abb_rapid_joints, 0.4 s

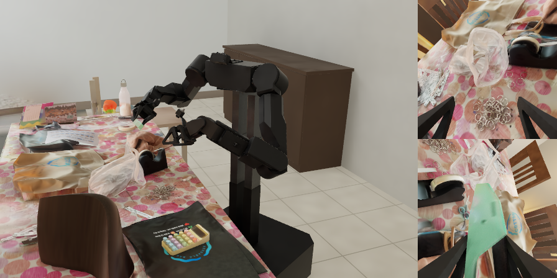R joints 33 47 -35 -129 -12 42 19, 408 -336 193, 82 34 -45, 56 -43 71, 44. L joints 32 -23 -36 112 35 -33 -59, 511 -6 200, 42 -74 -53, -89 -23 -39, 78. Torso joints 80. Base. Camera 1553 1137 778, -70 -63 -34, -67 74 0
T_ROB_R: MoveAbsJ [33.1,47.3,-35.3,-128.6,-12.0,42.0,18.9], vmax, fine, tool0;
T_ROB_R: g_MoveTo 43.7;
T_ROB_L: MoveAbsJ [32.5,-23.0,-36.1,112.5,34.8,-33.4,-58.7], vmax, fine, tool0;
T_ROB_L: g_MoveTo 78.3;
Set_torso [80.0];
Set_base [0.0,0.0,0.0];

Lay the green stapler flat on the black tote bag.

T_ROB_R: MoveAbsJ [22.2,56.7,-22.6,-128.9,-11.8,44.3,20.5], vmax, fine, tool0;
T_ROB_R: g_MoveTo 0.0;
T_ROB_L: MoveAbsJ [34.4,-18.7,-40.4,112.9,28.7,-36.9,-56.1], vmax, fine, tool0;
T_ROB_L: g_MoveTo 77.7;
